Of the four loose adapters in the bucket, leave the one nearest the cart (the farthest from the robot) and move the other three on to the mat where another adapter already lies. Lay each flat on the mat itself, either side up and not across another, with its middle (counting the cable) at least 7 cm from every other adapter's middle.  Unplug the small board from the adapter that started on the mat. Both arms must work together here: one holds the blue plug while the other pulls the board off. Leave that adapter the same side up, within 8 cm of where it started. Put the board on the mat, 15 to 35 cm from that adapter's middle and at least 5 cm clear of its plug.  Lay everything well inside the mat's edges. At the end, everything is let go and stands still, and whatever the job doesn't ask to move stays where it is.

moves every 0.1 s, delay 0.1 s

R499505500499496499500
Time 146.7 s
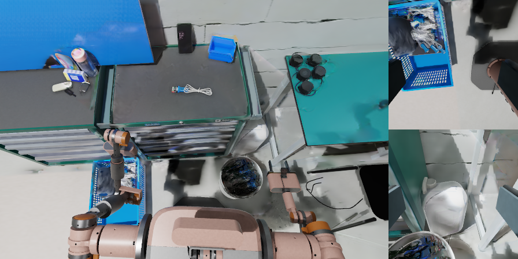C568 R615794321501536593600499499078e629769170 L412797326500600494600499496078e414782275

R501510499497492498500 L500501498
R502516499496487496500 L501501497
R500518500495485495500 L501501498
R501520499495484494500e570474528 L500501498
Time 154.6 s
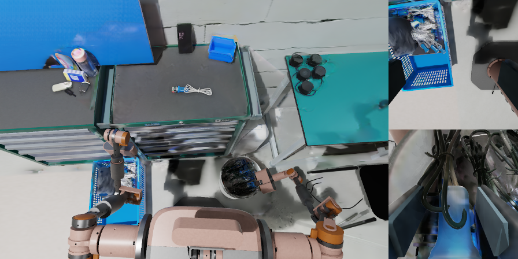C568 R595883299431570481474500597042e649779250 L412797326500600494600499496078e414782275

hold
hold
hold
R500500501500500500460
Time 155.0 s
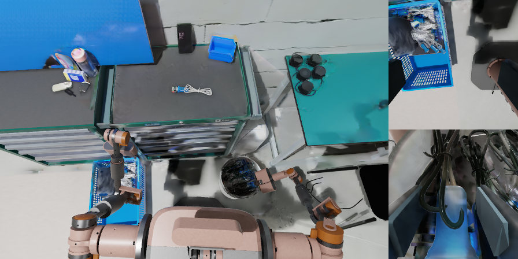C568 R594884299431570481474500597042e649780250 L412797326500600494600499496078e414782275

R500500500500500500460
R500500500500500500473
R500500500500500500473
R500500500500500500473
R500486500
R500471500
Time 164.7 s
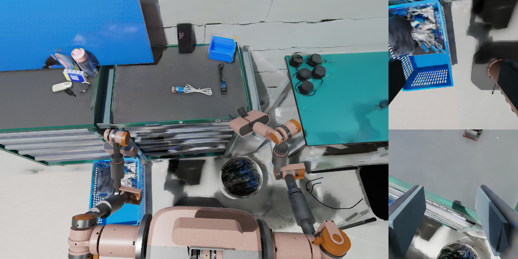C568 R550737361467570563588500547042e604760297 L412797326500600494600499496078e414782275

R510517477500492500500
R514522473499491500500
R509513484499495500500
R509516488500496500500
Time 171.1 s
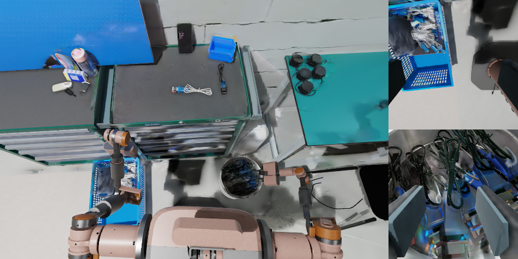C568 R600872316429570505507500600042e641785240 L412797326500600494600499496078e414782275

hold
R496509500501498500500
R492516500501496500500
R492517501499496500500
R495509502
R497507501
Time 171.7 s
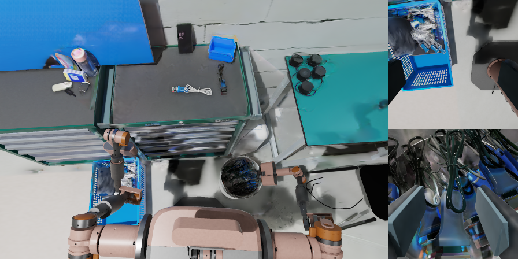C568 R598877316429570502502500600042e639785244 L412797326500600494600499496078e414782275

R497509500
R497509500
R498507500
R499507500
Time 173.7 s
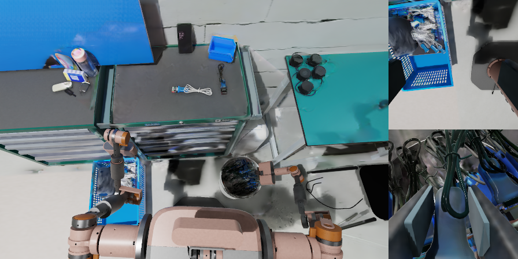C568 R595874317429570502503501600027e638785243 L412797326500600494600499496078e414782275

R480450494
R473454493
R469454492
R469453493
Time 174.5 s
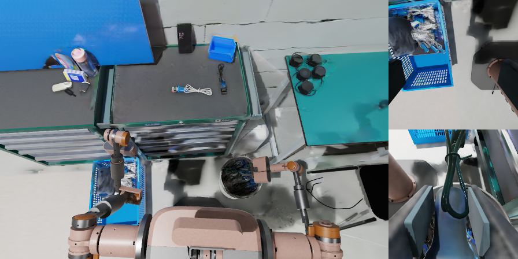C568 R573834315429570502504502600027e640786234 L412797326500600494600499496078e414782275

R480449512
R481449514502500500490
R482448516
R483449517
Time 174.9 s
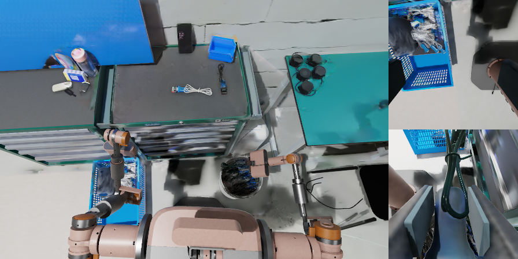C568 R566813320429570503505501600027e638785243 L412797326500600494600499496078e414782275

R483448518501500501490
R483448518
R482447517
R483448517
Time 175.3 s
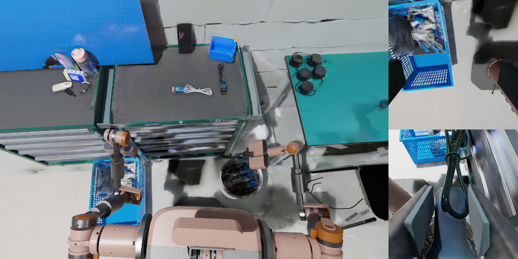C568 R559792328428569503505501600027e634782258 L412797326500600494600499496078e414782275

R483449517501500500490
R482448518
R482447517
R483447517501500501490
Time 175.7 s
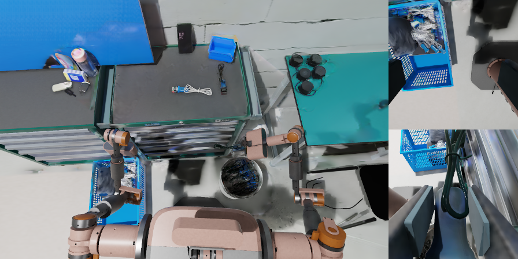C568 R552771335428569504506501600027e628775276 L412797326500600494600499496078e414782275

R483448518
R482448518
R481449520501500500490
R480452522
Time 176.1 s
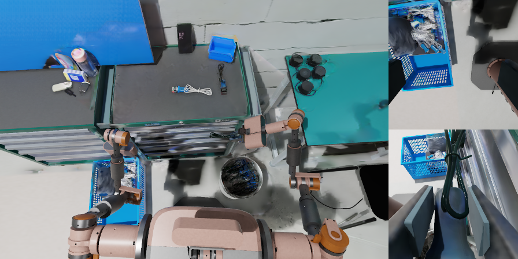C568 R545750343427569504507501600027e620763292 L412797326500600494600499496078e414782275

R478456528501501501490
R477461532501501502490e473467527
R478473532501501502490e474473520
R481484530500500503490
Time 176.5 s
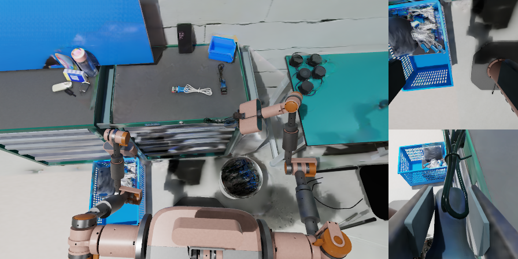C568 R537735355427568506508499600027e612750304 L412797326500600494600499496078e414782275

R482488529
R490493518
R490496519500501502490
R486499527e486489505
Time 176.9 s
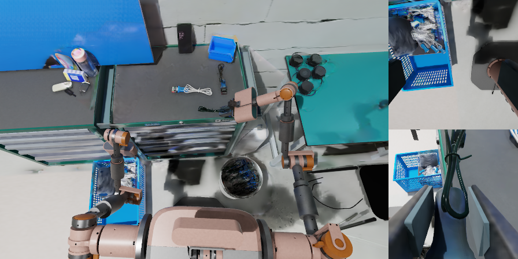C568 R532732365424565507508500600027e607743309 L412797326500600494600499496078e414782275

R483500532500501502490e483485507
R488498519
R490507515499501500490
R489515517500500498490
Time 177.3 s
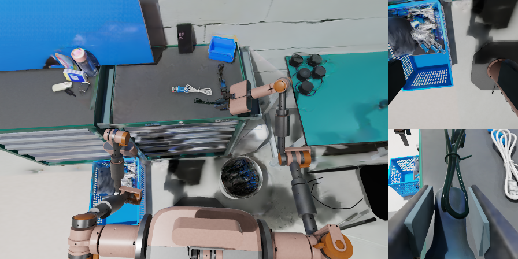C568 R527733375424564508510500600027e603739311 L412797326500600494600499496078e414782275

R488516517
R490512514499500499490
R495507508
R497507503500501498490
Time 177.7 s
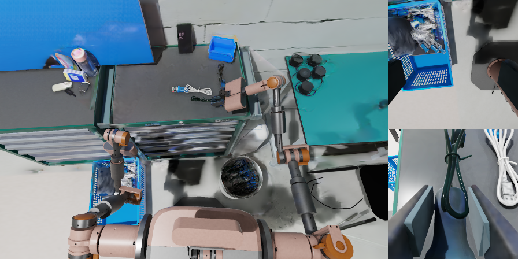C568 R524739381425566507510500599027e601737312 L412797326500600494600499496078e414782275

R498510501
R498510500500500498490
R499508499
R499507500500499498490
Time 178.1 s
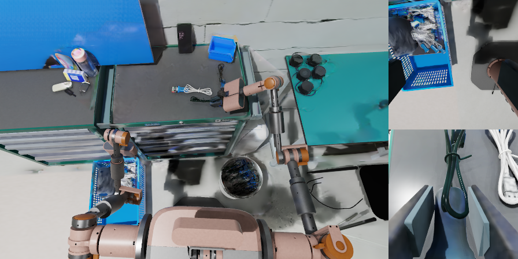C568 R523742382427568508511500599027e600738311 L412797326500600494600499496078e414782275

R498507500e493500499
R498507500499500498490e493501498
R498506500
R499504500
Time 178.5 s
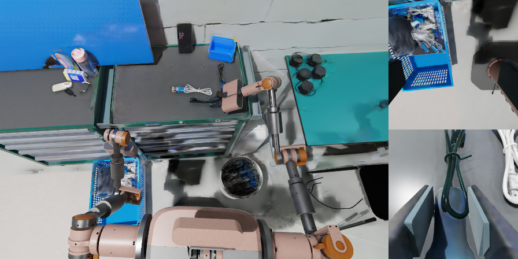C568 R523745382428569508510500599027e598738311 L412797326500600494600499496078e414782275

hold
hold
hold
hold
R500500499500500500515
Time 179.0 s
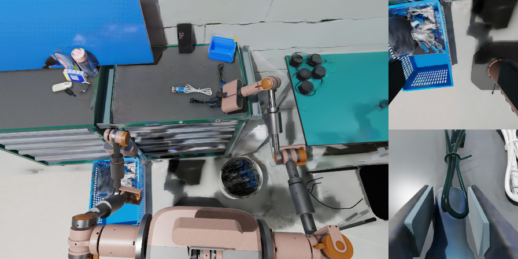C568 R523745382429570508511500599027e598738311 L412797326500600494600499496078e414782275

R500500499500500500515
R500500500500500500509
hold
hold
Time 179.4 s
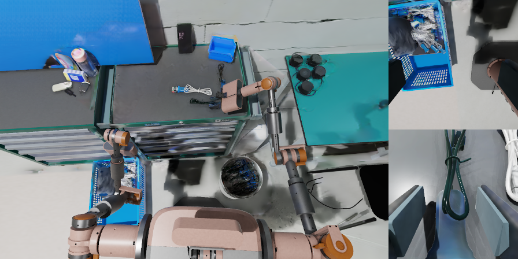C568 R523745382429570508510500599042e598738311 L412797326500600494600499496078e414782275

hold
R506487500500500501500
R512475499501500502500
R520468489501500502500
R525466479500500502500
R522481473500499500500
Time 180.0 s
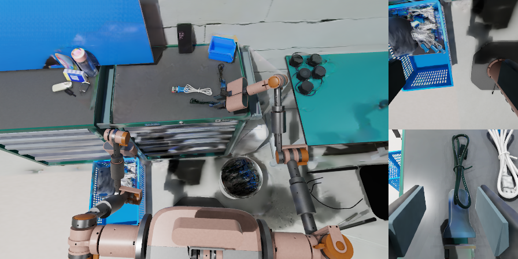C568 R529733377427568507510500599042e600738311 L412797326500600494600499496078e414782275

R518495470501499498500
R517500469501499497500
R510500481
R510502481500499498500
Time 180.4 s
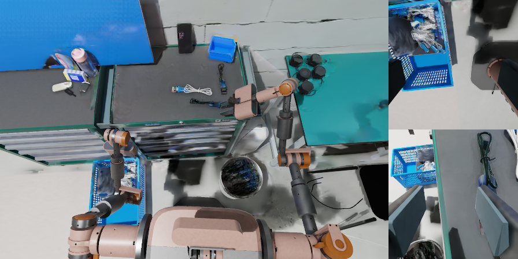C568 R535732365429570506508499600042e604742309 L412797326500600494600499496078e414782275

R514503473
R516503468500499497500e501516491
R510502480e498509494
R510508484500499499500
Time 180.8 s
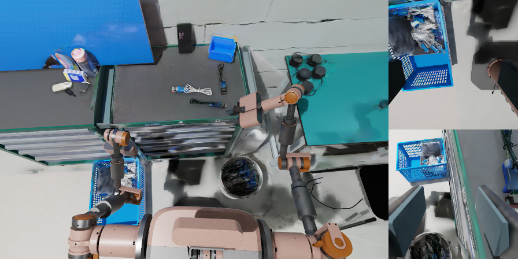C568 R540733355431572505507499600042e605747306 L412797326500600494600499496078e414782275

R513515477500498498500
R515519473500497497500
R509512484
R508516489
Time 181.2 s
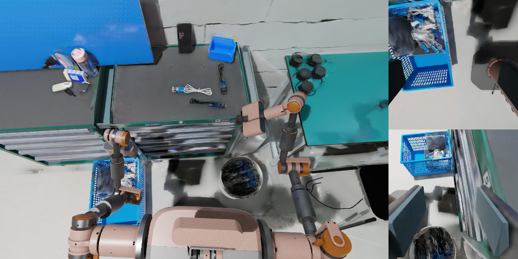C568 R544739346433574503504500600042e607754302 L412797326500600494600499496078e414782275

R511525486500498499500
R513531483500497498500
R508519489
R506520493500498499500
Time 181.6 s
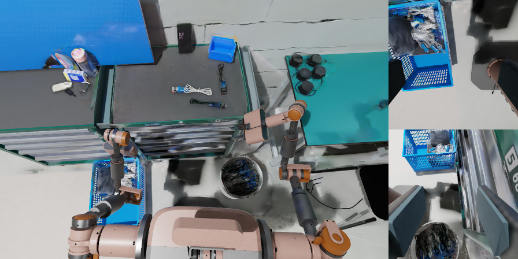C568 R548748341434575501502500600042e610761296 L412797326500600494600499496078e414782275

R507529493500497499500
R509536491499497499500
R506522494
R506522495499499499500
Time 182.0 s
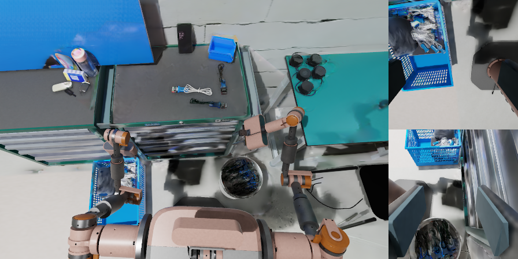C568 R551759338435576498497500600042e613767290 L412797326500600494600499496078e414782275

R506530496500497499500
R507536494500497499500
R505522497
R505523496499499499500
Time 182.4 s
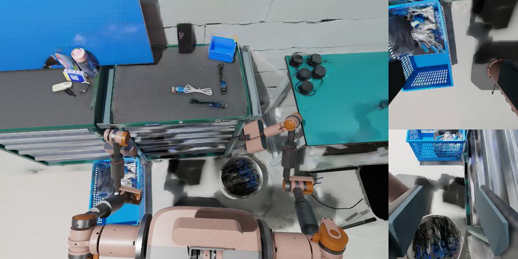C568 R553771336436577496494500600042e617772284 L412797326500600494600499496078e414782275

R506530496500497499500
R508536494499497499500
R505522497
R505522497499498499500
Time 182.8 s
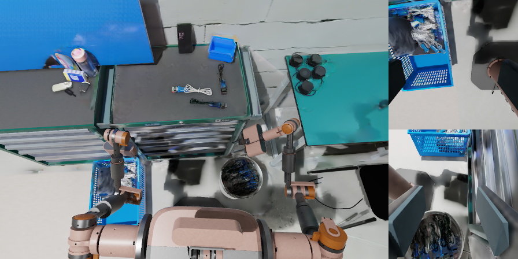C568 R555781334436577494490500600042e620776278 L412797326500600494600499496078e414782275

R506530496500497499500
R508537494500497499500
R505523496
R505522496499499499500
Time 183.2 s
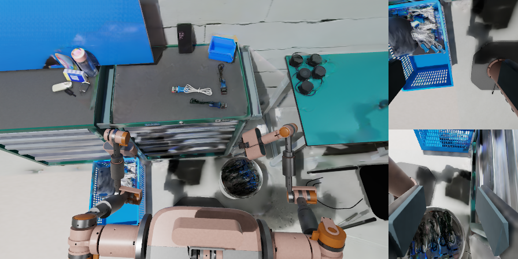C568 R557793332438578491486500599042e622779272 L412797326500600494600499496078e414782275

R506530496500498499500
R508537495499497499500
R505523496
R505522496499499499500
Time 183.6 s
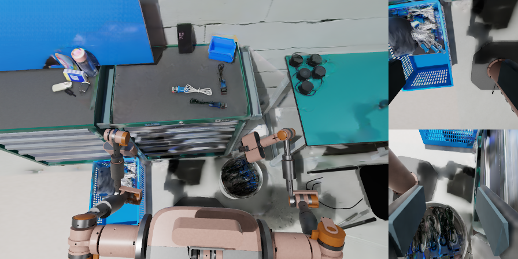C568 R560804331438578489482500598042e624781268 L412797326500600494600499496078e414782275

R506530496500497499500
R507535495
R505522496499499500500
R506522496500498499500
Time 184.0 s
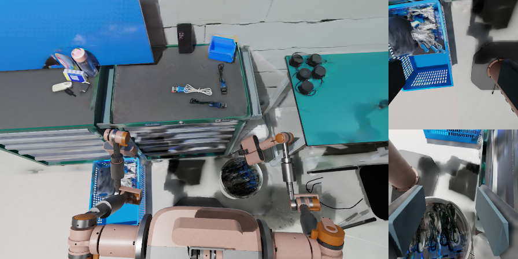C568 R562815329439578487479500598042e626782264 L412797326500600494600499496078e414782275

R508530497500497499500
R509536496499497499500
R506522497
R507521497500499499500
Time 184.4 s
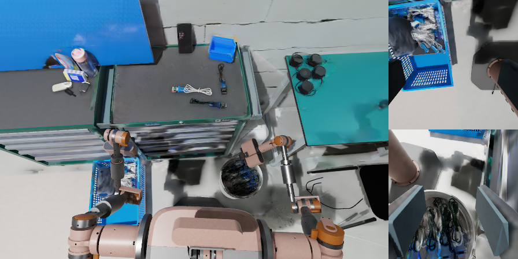C568 R564826328441579485475500597042e627783262 L412797326500600494600499496078e414782275

R511529498500498500500
R514535498499498499500
R509522498
R509519499500499500500
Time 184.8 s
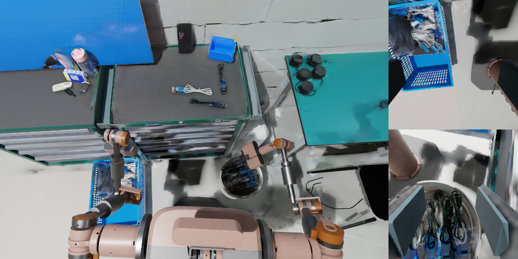C568 R568837327442580483473500596042e629783260 L412797326500600494600499496078e414782275

R514527501500497500500
R518532501
R511520500
R513518501500499500500
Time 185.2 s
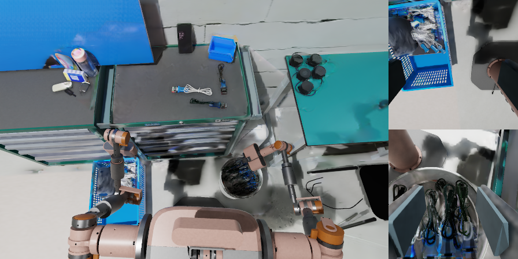C568 R574847327442580482470500596042e630783261 L412797326500600494600499496078e414782275

R518524503500497500500
R521529503
R514518503
R513517503500499499500
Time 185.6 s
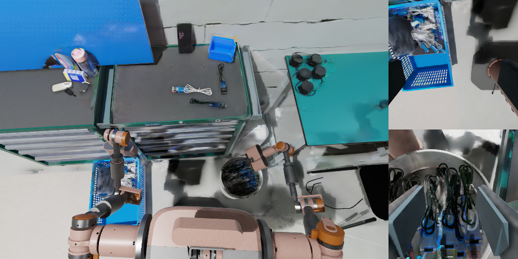C568 R581856328443580480468500595042e631781263 L412797326500600494600499496078e414782275

R516521504
R517521503499499500500
R513517502
R509511502
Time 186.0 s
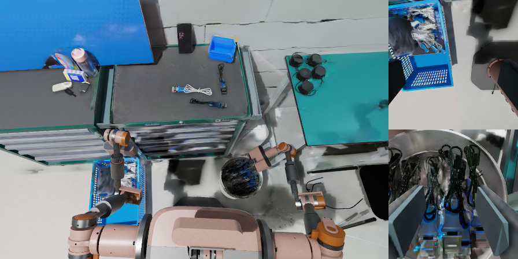C568 R587864329443580479465500594042e631780266 L412797326500600494600499496078e414782275

R505510501
R503510501
R503509501
R503507501500499500500
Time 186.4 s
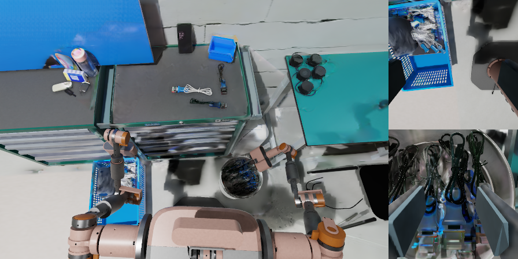C568 R589868329443580479466500594042e630779269 L412797326500600494600499496078e414782275

R502506500
R502506501
R502506500
R502506500
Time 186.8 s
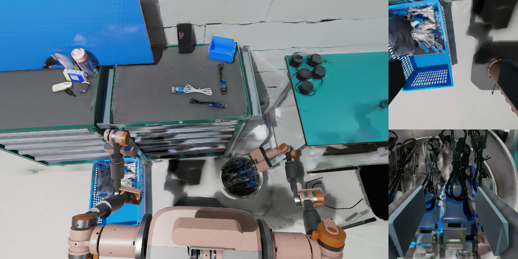C568 R590870329443580479465500594042e630778270 L412797326500600494600499496078e414782275

R501504500
hold
hold
hold
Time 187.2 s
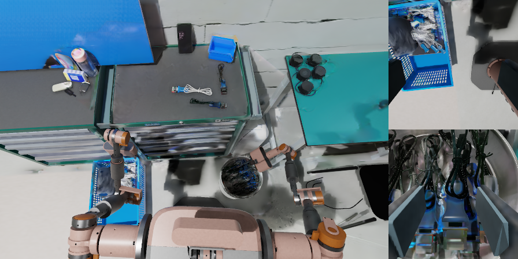C568 R590871329443580479465500594042e629778272 L412797326500600494600499496078e414782275

R499510501
R497518501
R497518500499501500500
R498510500
R498508500
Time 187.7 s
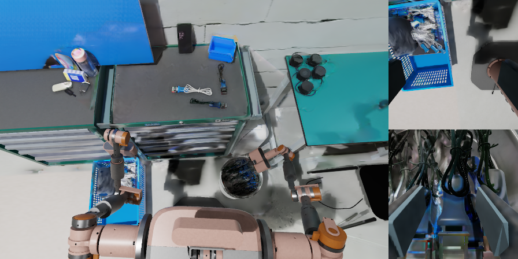C568 R589878329443579479465501594042e626776276 L412797326500600494600499496078e414782275

R497509499
R497509499
R497507499
R498506499
